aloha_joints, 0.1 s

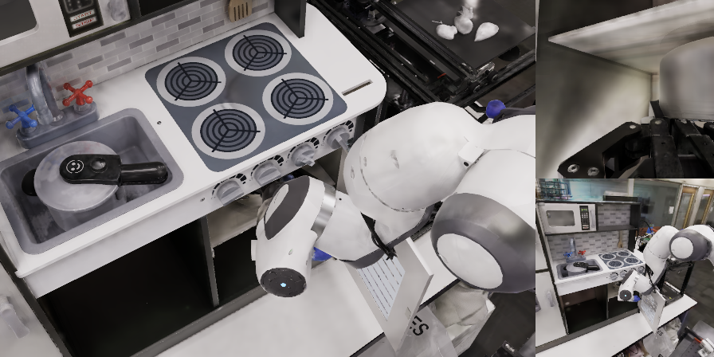R joints 6 40 -1 -111 -116 129 151, 706 -74 327, 67 -64 -39, 69 73 -1, 5. Camera 163 470 1344, 43 -40 -81, -68 -73 0
[0.111, 0.698, -0.017, -1.946, -2.024, 2.249, 2.630, 0.06]

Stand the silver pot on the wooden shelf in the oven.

[0.092, 0.728, -0.009, -1.917, -2.072, 2.282, 2.647, 0.30]
